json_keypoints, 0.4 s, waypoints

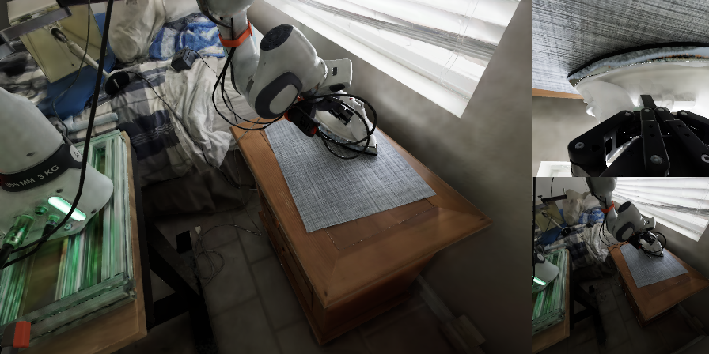R 684 0 347, 58 4 -81, -8 100 -1, 0. Camera 280 -503 815, 18 65 -74, 91 -39 -12
{"arm": {"points": [614.7, -4.6, 444.5, 684.9, -10.3, 346.8, 683.3, 10.1, 346.6]}}

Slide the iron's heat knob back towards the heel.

{"arm": {"points": [621.1, 0.4, 441.3, 690.3, -4.0, 342.8, 688.5, 15.9, 342.7]}}
